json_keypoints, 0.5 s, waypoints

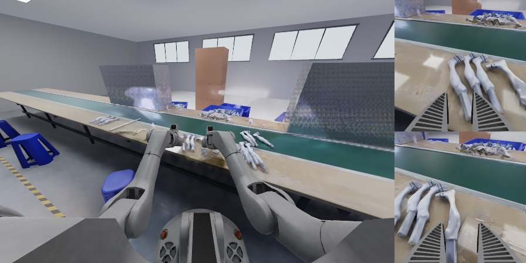R 519 -49 86, 81 3 -59, 3 -100 0, 60. L 521 154 99, 81 -8 -58, -10 -100 0, 42. Base. Camera -242 26 583, 89 0 -46, 0 -100 0
{"right": {"points": [422.5, -52.4, 156.8, 518.1, -9.1, 86.2, 520.7, -89.1, 86.1]}, "left": {"points": [423.1, 163.3, 168.1, 517.8, 122.8, 98.9, 523.8, 185.0, 99.1]}, "base": [0.0, 0.0, 0.000]}

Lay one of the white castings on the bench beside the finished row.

{"right": {"points": [432.7, -18.4, 139.6, 528.8, 18.9, 65.6, 524.8, -63.2, 64.7]}, "left": {"points": [423.1, 163.4, 168.0, 517.7, 122.0, 99.0, 523.9, 185.7, 99.1]}, "base": [0.0, -0.1, 0.000]}
